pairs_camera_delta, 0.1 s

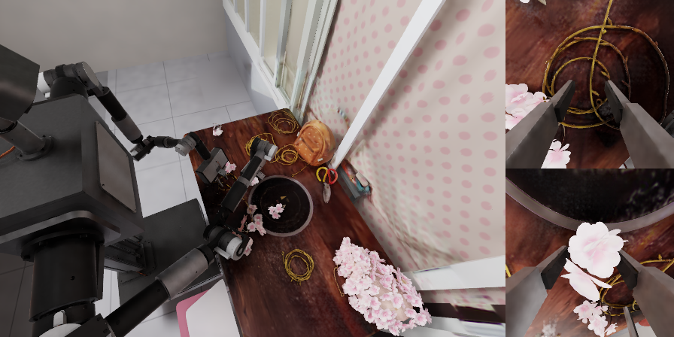R 1 55 1058, -4 51 86, -55 71 -44, 47. L -144 62 1052, 31 63 71, -48 75 -46, 35. Camera 971, 0 -52 -85

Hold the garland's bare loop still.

R: position x=+0 y=+4 z=+6 rotation rx=-0.3 ry=+0.2 rz=+0.3 grip=-11 | L: position x=-1 y=+6 z=+11 rotation rx=+0.1 ry=-0.4 rz=+0.2 grip=-3
